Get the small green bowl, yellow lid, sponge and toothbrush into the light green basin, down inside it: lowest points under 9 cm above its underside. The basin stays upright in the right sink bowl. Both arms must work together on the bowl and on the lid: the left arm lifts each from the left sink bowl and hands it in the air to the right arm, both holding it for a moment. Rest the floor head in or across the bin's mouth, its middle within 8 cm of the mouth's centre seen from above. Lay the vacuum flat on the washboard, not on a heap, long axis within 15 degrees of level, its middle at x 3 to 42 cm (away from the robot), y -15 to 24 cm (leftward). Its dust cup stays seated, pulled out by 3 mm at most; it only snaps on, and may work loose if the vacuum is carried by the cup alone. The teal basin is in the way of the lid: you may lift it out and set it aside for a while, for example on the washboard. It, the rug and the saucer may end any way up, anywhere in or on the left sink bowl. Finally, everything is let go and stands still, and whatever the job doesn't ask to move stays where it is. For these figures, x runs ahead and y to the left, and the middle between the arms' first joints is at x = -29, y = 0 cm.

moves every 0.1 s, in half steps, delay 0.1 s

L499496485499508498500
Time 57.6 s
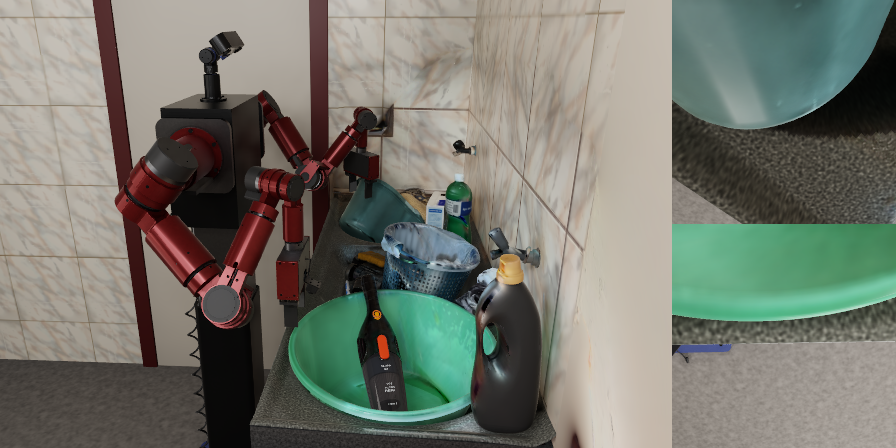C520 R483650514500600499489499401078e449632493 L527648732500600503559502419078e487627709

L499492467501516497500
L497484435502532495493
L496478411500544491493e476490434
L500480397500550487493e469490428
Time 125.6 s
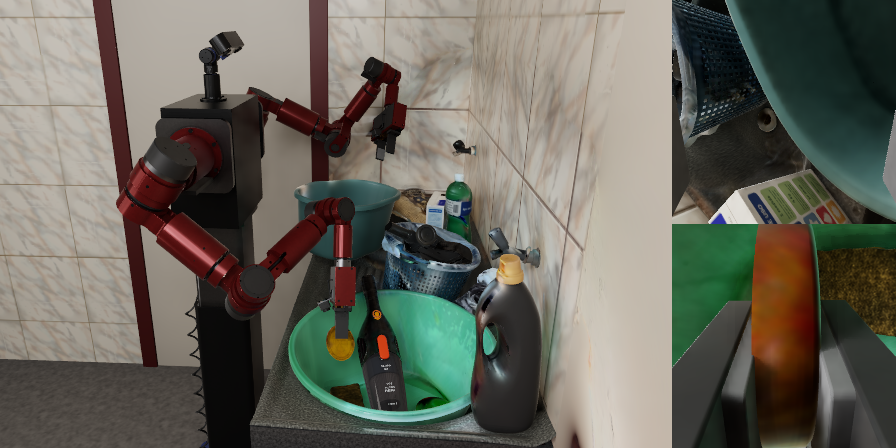C520 R507672519498591458492542591010e460632510 L544603688486579440460551576056e508594741

R498598483504502507491
R501574484504502507491
R500552487503500505491
R500540491
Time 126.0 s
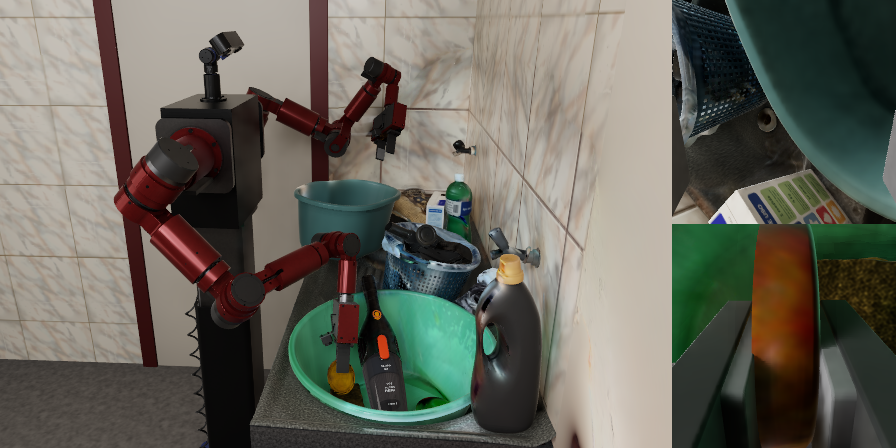C520 R508689516494592461491538592010e456635509 L544603688486579440460551576056e508594741

R498534492502500504491
R499518494502500504527
R499504498498502501527
R500500500500500500515
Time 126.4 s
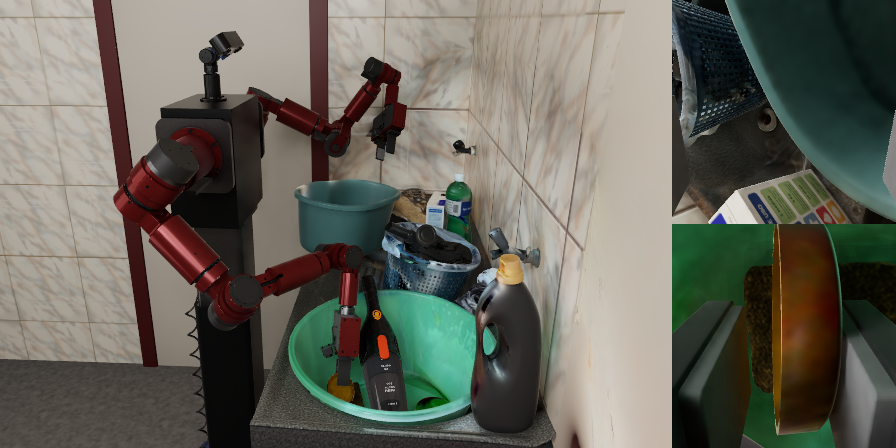C520 R507694515493592461491538592037e455636509 L544603688486579440460551576056e508594741

hold
hold
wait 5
L490510512500504504500e497504508
L464538540502514517500e493518530
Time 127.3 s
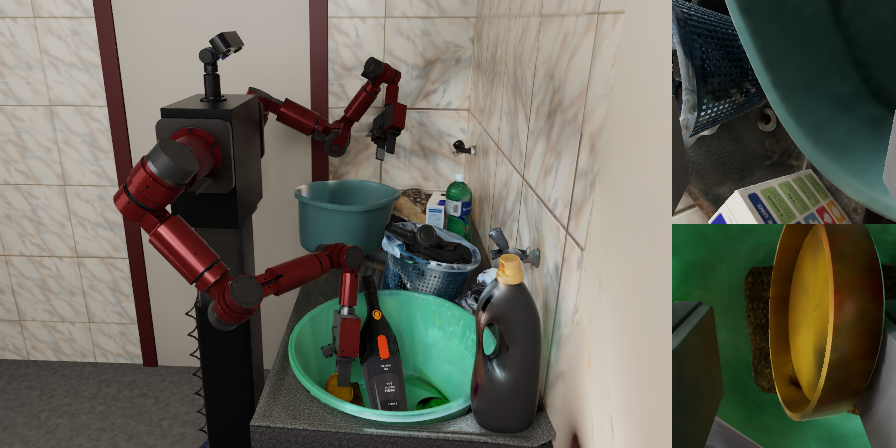C520 R507694515493592462490538592037e455636509 L543603689485579440460550577056e507596743

L437564571499524530500e485534555
L418570592495528536500e475542571
L414560596493528535500e469540573
L426542584492524529500e470532562
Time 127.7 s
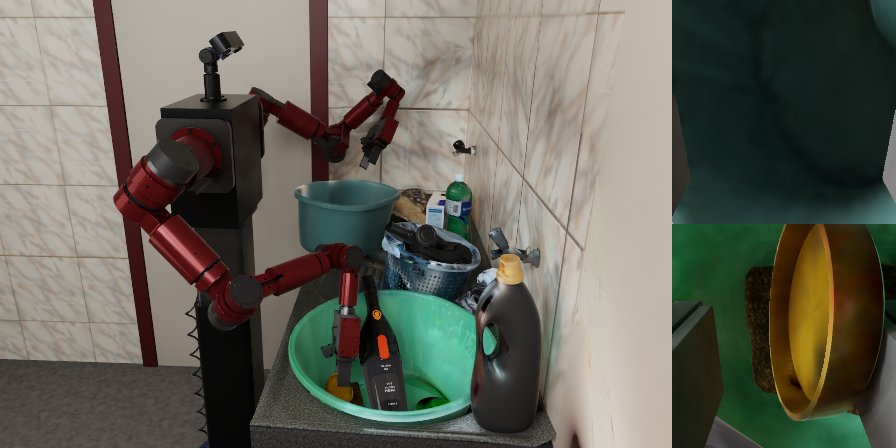C520 R507694515493592462490538592037e455636509 L526616707454569445467544583056e503601753

L453524554493514517500e479520539
L484510521496502506500e492508515
L498502505
hold
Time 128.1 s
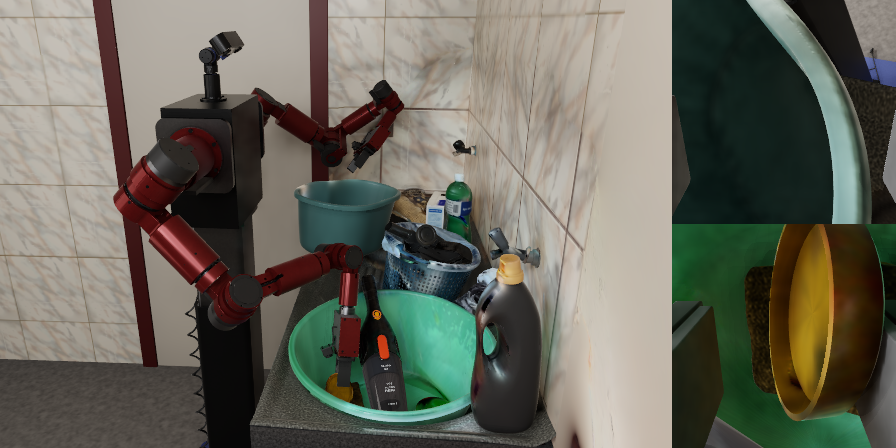C520 R507694515493592462490538592037e455636509 L520619714445563445468544584056e500605759

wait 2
R499486507497500499500 L496514497505500506500
R497470513 L495530494511498513500
R496438520498504496500 L491544491509498513500
R495412522498508492500 L489554492508498512500e492518506
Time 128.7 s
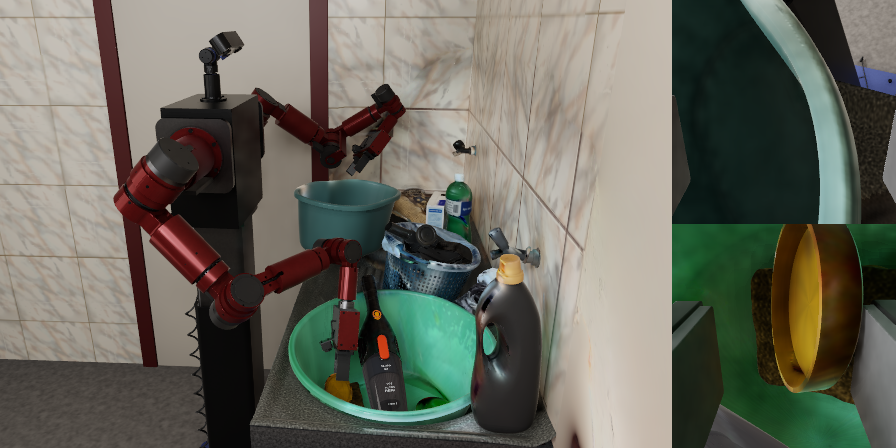C520 R506686517493591460492540591037e457634510 L519625713442562448464537585056e500607759

R499396516504518494500 L490552494505498506494e490518512
R502388508508526494500 L492548497504500503494
R512394510512534492500 L493540495501500502495
R516406514515542495500 L493534495
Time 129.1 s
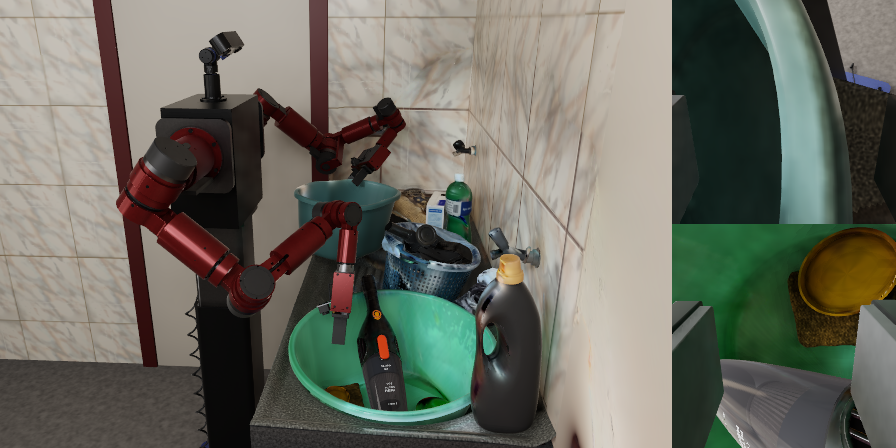C520 R506663519489593466512535593037e464629513 L517635711440562449462534586049e498611760

R524434522518548496509 L496520497500502500460
R531460527518552496509 L499504498500502500460
R529474528519554497510 L500500500500500500469
R530482530521554498507 L500500500500500500486
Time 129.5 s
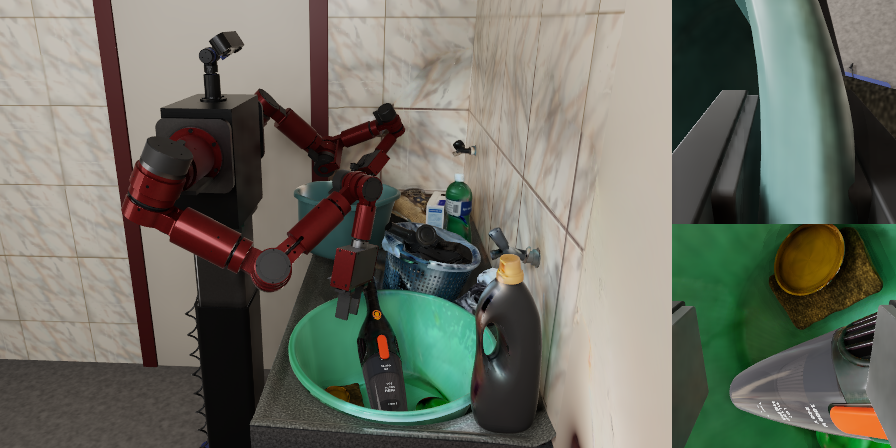C520 R511653524482597485549522584051e472622518 L517638711440562449462534586013e497613759

R530484530521552498508 L500500500500500500487
R531484527521552496507 L500500500500500500487
R531486527519552497510
R530486530520552499508
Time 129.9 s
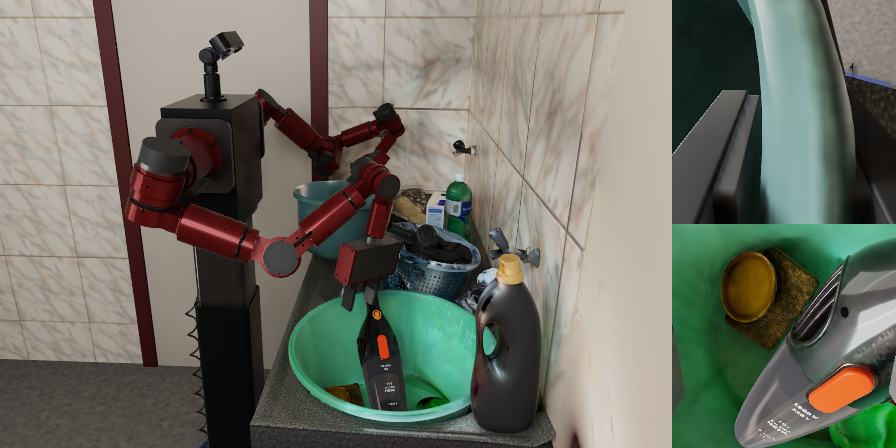C520 R518650530482598508580510560065e475618520 L517638711440562449462534586013e497613759

R531492531520554499500
R531500531519554497500
R527508531516548496500
R523512529514544497500
